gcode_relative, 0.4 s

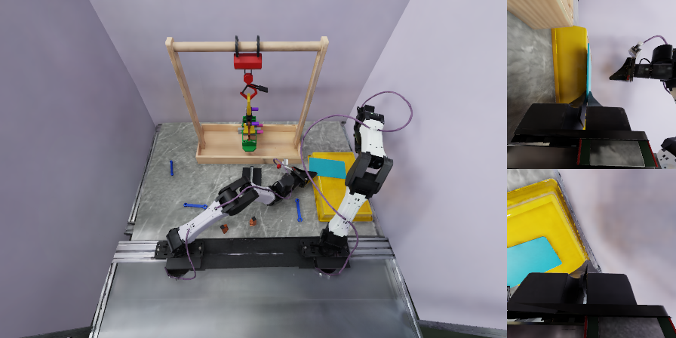R 368 -522 172, 5 -50 -87, -24 -85 47, 0. L 340 -299 72, 67 -74 -2, -1 -3 100, 3. Camera -184 0 968, 53 -1 -85, -1 -100 0

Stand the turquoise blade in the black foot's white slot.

T1 G91 G1 X-15.3 Y73.6 Z-4.1 A8.2 B-9.5 C17.3 S15.4
T2 G91 G1 X-9.1 Y52.6 Z27.8 A17.0 B-0.2 C0.3 S0.0
